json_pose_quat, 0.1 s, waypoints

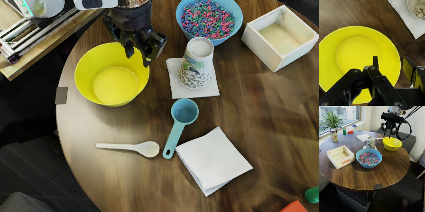R 597 -83 120, 5 0 -100, 99 14 5, 43. Camera 881 -328 615, -30 33 -89, 74 67 0
{"arm": {"position": [0.597, -0.083, 0.120], "rotation": [0.019, 0.657, 0.753, 0.014], "gripper": 0.043}}

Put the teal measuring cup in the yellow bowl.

{"arm": {"position": [0.640, -0.101, 0.119], "rotation": [0.016, 0.640, 0.768, -0.012], "gripper": 0.044}}
